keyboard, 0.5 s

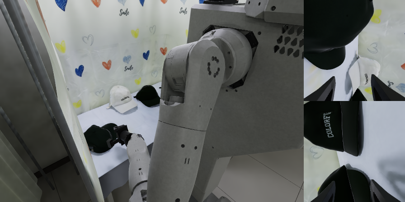R 129 771 1134, 2 38 92, -3 92 -38, 49. L -216 709 709, -65 30 69, -20 -95 23, 48. Base. Camera 826, 0 56 83, 100 0 0

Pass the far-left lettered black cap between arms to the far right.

R> a74 r23 s74 i1 q26
